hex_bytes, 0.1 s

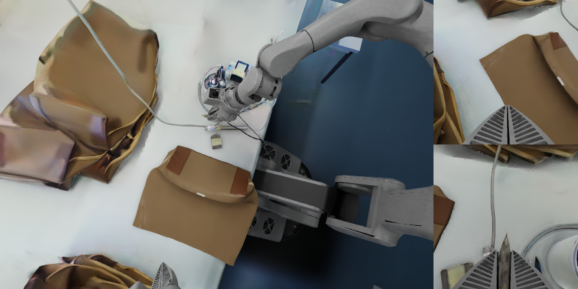R -22 865 304, -42 91 5, 11 -1 99, 16. L -145 697 -198, -18 93 33, 75 -9 65, 0. Camera 942, 0 98 21, 100 0 0

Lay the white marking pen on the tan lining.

800800800800800800E6B800800800800800800FFF
